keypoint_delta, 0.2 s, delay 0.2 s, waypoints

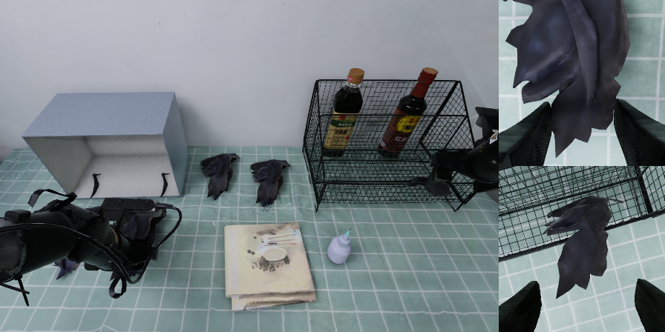R 391 378 325, 12 94 32, 97 -4 -25, 69. L -238 508 229, -9 96 25, 100 9 2, 46. Camera 561, 1 72 69, 100 -1 0

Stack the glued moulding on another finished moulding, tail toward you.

R500500500495500500505499500 L496497504499497510509500510
